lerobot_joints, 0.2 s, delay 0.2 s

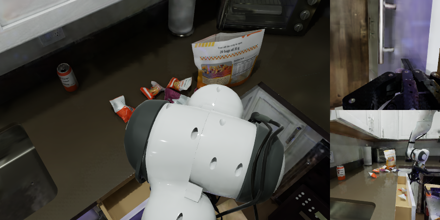R joints -39 16 -8 -153 76 152 -43, 263 -247 -65, 33 24 -91, 91 19 38, 0. Camera 1 7 911, 50 -25 -83, -46 -89 0
{"j1.pos": -39.4, "j2.pos": 16.1, "j3.pos": -8.4, "j4.pos": -153.5, "j5.pos": 75.8, "j6.pos": 152.4, "j7.pos": -43.0, "grip.pos": 0}

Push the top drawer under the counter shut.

{"j1.pos": -41.4, "j2.pos": 20.1, "j3.pos": -5.5, "j4.pos": -147.9, "j5.pos": 83.4, "j6.pos": 143.8, "j7.pos": -49.7, "grip.pos": 0}
